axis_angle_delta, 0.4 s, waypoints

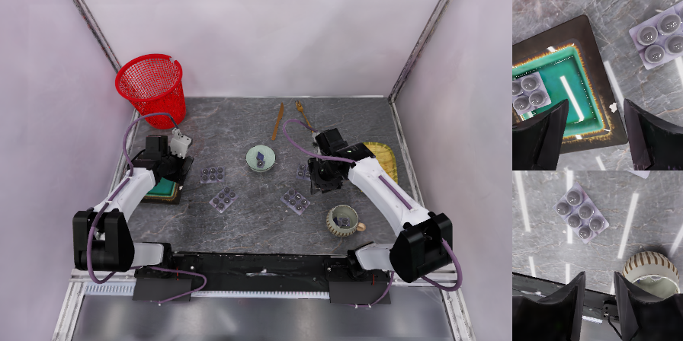R 224 -185 140, 27 19 -94, 16 -98 -15, 33. L 314 300 91, 57 -7 -82, -37 -91 -18, 62. Camera -170 -23 956, 49 4 -87, 2 -100 -4

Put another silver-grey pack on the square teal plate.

right position: 9.6 14.5 3.2; rotation: 0.86 0.26 -0.44 26.2; gripper: 3.3
left position: -6.6 -14.8 -2.9; rotation: -0.41 0.26 -0.88 21.0; gripper: 6.3
